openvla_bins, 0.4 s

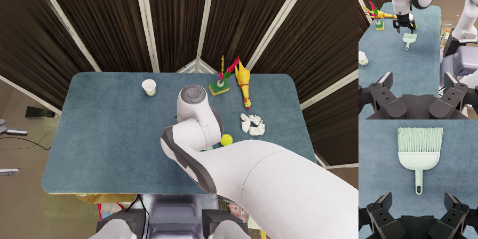R 34 52 740, -1 37 93, 1 93 -37, 85. L -398 80 403, 70 17 69, 13 92 -36, 85. Camera 849, 1 -37 -93

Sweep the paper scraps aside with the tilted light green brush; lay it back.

128 128 128 128 128 128 254 128 128 128 128 128 128 255
